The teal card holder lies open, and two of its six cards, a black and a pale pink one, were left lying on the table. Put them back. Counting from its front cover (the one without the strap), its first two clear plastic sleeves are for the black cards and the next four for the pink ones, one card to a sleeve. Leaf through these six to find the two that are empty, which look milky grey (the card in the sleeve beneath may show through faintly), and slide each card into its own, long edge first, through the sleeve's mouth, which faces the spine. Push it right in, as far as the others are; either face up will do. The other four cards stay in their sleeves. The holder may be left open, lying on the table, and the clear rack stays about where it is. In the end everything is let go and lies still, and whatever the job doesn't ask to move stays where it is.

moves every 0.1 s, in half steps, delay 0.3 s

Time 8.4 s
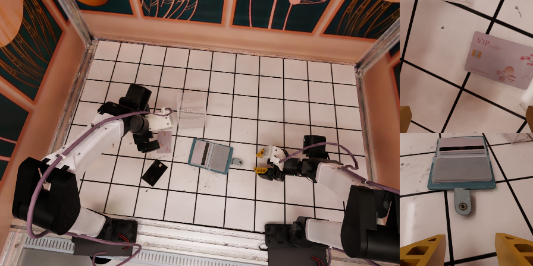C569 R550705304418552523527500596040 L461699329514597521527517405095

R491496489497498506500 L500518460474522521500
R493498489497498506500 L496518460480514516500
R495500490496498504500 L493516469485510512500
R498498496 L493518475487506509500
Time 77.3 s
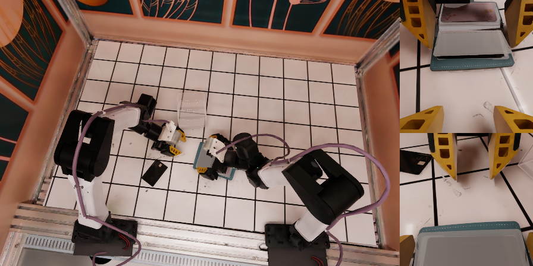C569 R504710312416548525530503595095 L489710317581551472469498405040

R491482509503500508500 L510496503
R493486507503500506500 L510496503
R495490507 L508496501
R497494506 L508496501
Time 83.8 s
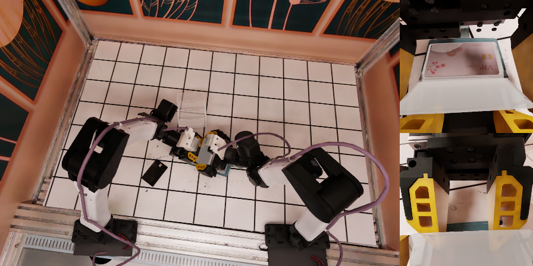C569 R503706314414543527531503595099 L505709311583548471466501406040

R515466494 L494508503
R543462485497500492500 L502502502
R565472471490500483500 L510496499
R582490461483500474500 L516492496
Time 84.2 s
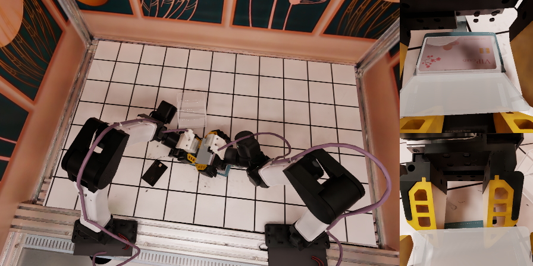C569 R503705314414543527531502595099 L504711311582550471467500406040

R589512446474498467500 L521488492
R592526438470496463500 L523486492
R592530436468496463500 L527488487
R590532440473494477495 L533486486
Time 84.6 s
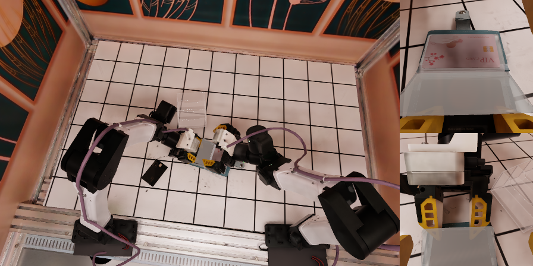C569 R511693314417545532534496594099 L504711312582551473469500405040

R586534443481494490495 L539484486
R567534449486492499495 L535486486
R560546439487490507495 L537484488
R556548440492488515495 L541484490
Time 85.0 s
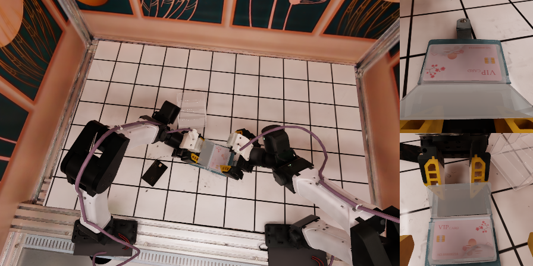C569 R526694310426560530536498593096 L508709310582551473469500405040

R547540447494488517495 L537486490
R541532449498486520495 L537490492
R535524452500484522495 L536492494
R537528450498486522495 L534494496
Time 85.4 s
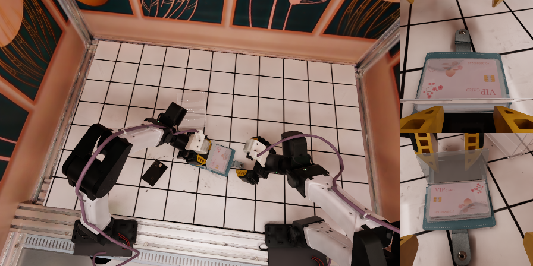C569 R539700305426561530538500592089 L512707308581551473469499405040

R519526450494486521495 L528496497
R499516454494486519495 L528502497
R488508459492488517495 L530510497
R486506463490490515495 L533514492
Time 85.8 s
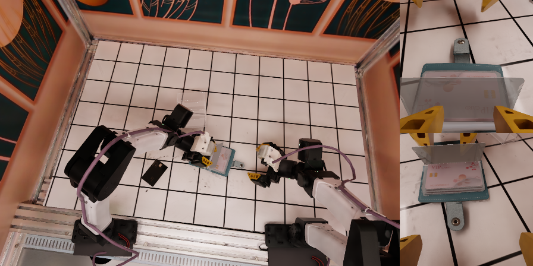C569 R548703303423556532538498593082 L516707307581551473469498405040

R486508465487494513495 L533518492
R488510467485496512495 L527520493
R489510469485496512495 L523522493
R491508475487498511495 L523524493
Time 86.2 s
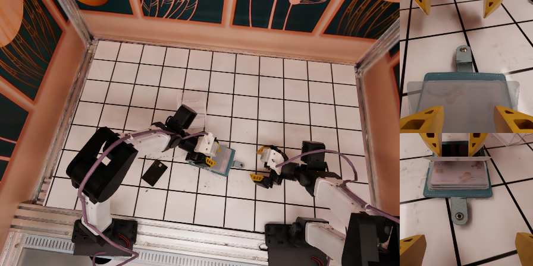C569 R548703302421553531534495594074 L520706307582551474469501405040

R494504483491498509495 L523526492
R497502490494500505495 L519532494
R498500496498500502495 L516534496
R500500500498500500495 L512532497
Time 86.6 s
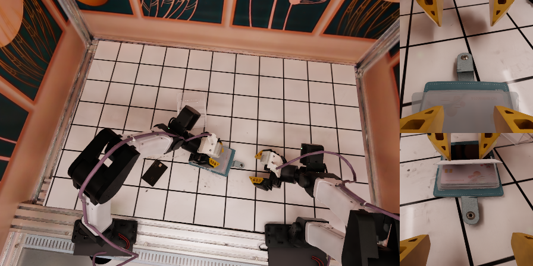C569 R547705298418551527532502595067 L522706306582550474469502405040

R500500500500500500495 L512528497
R500500502500500498495 L512526495
R500500502500500498495 L510526495
R500500502500500498495 L510526495
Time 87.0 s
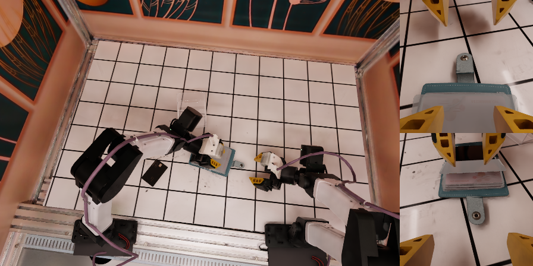C569 R547705298417550526532504595059 L523707306582550474470501405040

R500500504500500498495 L510526495
R500500504502500498495 L508520495
R502500504502500498495 L508508499
R502500504502502500495 L504504502
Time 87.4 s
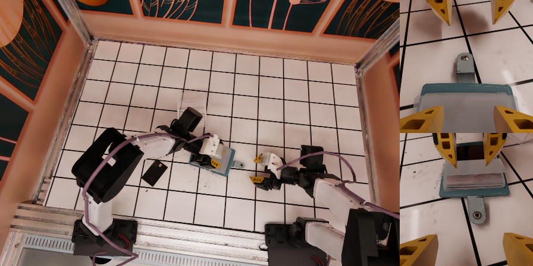C569 R547705298417550526532504595053 L523708306582551474469501405040

R502500504502500500495 L502504502
R500500504502500500495 L500504502
R500500504502500498495 L500504500
R500498504
